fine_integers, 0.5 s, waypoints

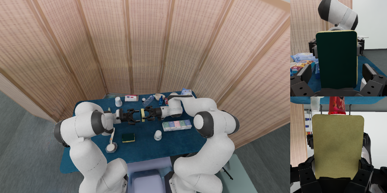R 457 38 245, -12 99 -2, -99 -12 1, 63. L 455 70 219, 11 -99 1, -99 -11 -3, 85. Camera -81 59 1148, 63 -4 -78, -3 -100 3
45722,3836,24482,-13084,11788,12899,6282,45478,6992,21890,12710,-11741,13139,8489

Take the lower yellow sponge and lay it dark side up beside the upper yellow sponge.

45965,3812,24555,-12872,11528,12860,2437,45690,7081,20733,12814,-11581,12854,8498
